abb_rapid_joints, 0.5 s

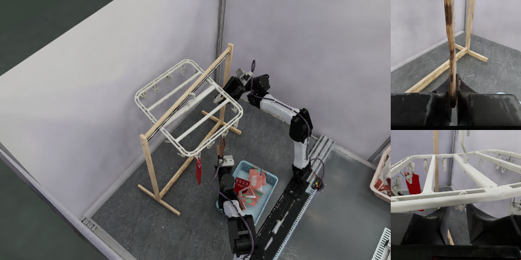R joints -9 108 98 54 -72 34, 470 -208 437, 36 91 22, 91 -39 14, 29. L joints -46 100 52 53 2 1, 359 -72 212, 67 -74 7, -74 -67 -2, 4. Camera 0 612 1563, 33 -45 -83, -80 -59 0
T_ROB_R: MoveAbsJ [-9.2,108.3,98.5,53.7,-72.1,34.4], vmax, fine, tool0;
T_ROB_R: g_MoveTo 29.1;
T_ROB_L: MoveAbsJ [-45.7,100.5,51.7,52.8,2.2,1.4], vmax, fine, tool0;
T_ROB_L: g_MoveTo 4.1;

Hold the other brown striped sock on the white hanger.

T_ROB_R: MoveAbsJ [-9.2,108.2,98.5,53.7,-72.1,34.4], vmax, fine, tool0;
T_ROB_R: g_MoveTo 27.0;
T_ROB_L: MoveAbsJ [-46.3,99.8,49.9,54.2,1.1,0.4], vmax, fine, tool0;
T_ROB_L: g_MoveTo 0.0;
